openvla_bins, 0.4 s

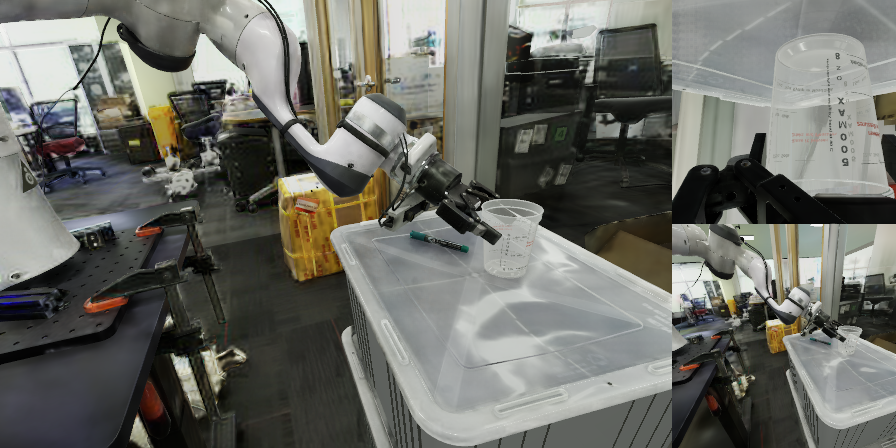R 285 11 598, 71 61 -34, 63 -34 70, 84. Camera 371, -10 -91 -40

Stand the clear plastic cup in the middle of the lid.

128 129 128 128 128 127 241
